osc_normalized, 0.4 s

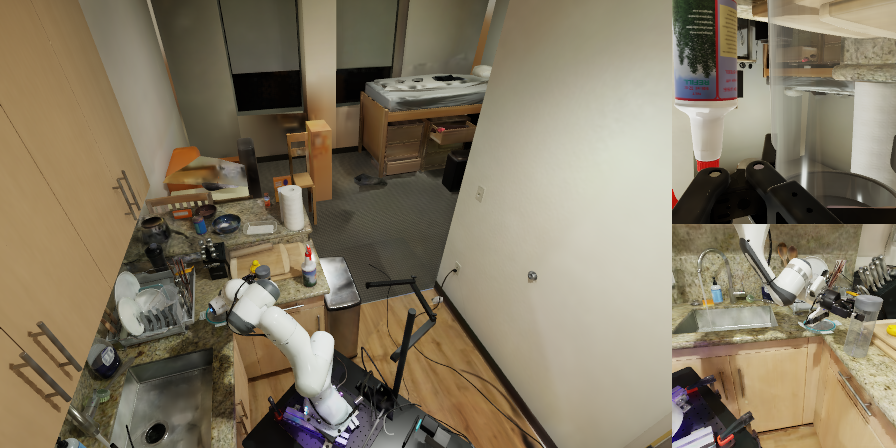R 615 -265 314, 6 -98 -19, 100 7 -2, 74. Camera -483 492 1614, 50 -63 -59, -79 -62 0

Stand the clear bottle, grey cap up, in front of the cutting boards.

[-0.003, -0.001, -0.002, 0.005, -0.002, -0.004, 0.24]
